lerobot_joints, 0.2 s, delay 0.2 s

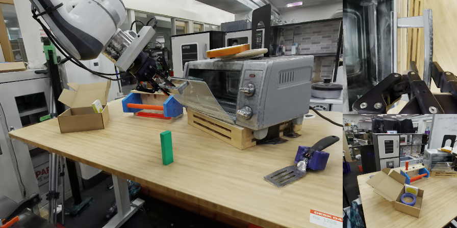R joints 0 -4 -3 -142 -83 151 13, 553 -82 177, 50 -50 -71, -62 36 -70, 24. Camera -25 -445 296, 81 51 -29, 51 -86 -7
{"j1.pos": 0.2, "j2.pos": -3.8, "j3.pos": -3.4, "j4.pos": -142.1, "j5.pos": -82.9, "j6.pos": 151.5, "j7.pos": 12.6, "grip.pos": 28}

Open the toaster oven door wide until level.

{"j1.pos": 2.9, "j2.pos": 1.9, "j3.pos": 1.9, "j4.pos": -148.7, "j5.pos": -114.2, "j6.pos": 136.9, "j7.pos": 53.3, "grip.pos": 28}
